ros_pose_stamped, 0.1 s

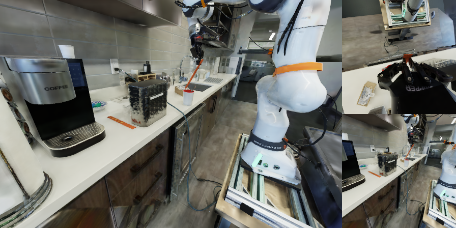R 440 -217 327, -31 14 -94, 17 98 9, 17. Camera 90 635 354, 49 -77 -40, -83 -55 5
pose: {position: {x: 0.4399, y: -0.2173, z: 0.3273}, orientation: {x: -0.077, y: -0.982, z: -0.061, w: 0.162}}
gripper: {position: 0.0169}

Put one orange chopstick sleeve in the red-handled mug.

pose: {position: {x: 0.4530, y: -0.2597, z: 0.3265}, orientation: {x: -0.095, y: -0.972, z: -0.053, w: 0.210}}
gripper: {position: 0.0002}
